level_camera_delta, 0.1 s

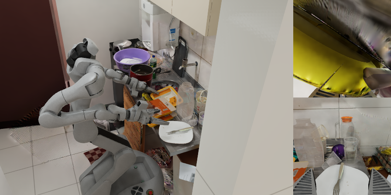R 100 1050 1322, 86 36 35, 38 1 -93, 119. L 81 1217 1840, 90 44 1, -32 65 69, 12. Camera 1234, 0 56 83, 100 0 0

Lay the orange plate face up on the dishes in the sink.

L499492500500494498493
